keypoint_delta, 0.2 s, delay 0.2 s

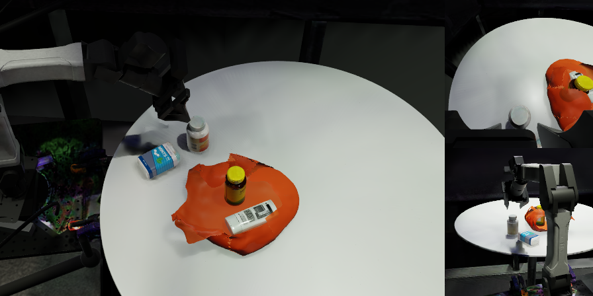R -80 1025 853, 78 62 9, 11 1 -99, 59. Camera 1172, 1 81 59, 100 -1 0

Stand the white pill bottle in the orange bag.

R505513501503496504504495495
